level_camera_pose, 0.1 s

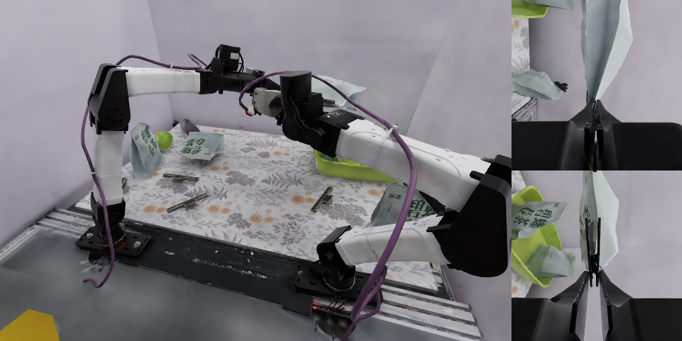R 144 224 613, 17 9 98, 13 -99 7, 10. L 87 227 739, 96 18 20, 16 -98 12, 0. Camera 576, 0 57 82, 100 1 0
R536556403517509598513401507010 L522557435596518520516402512000

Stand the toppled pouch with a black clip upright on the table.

R537556403518509598513401507000 L522557434596518519516402512000
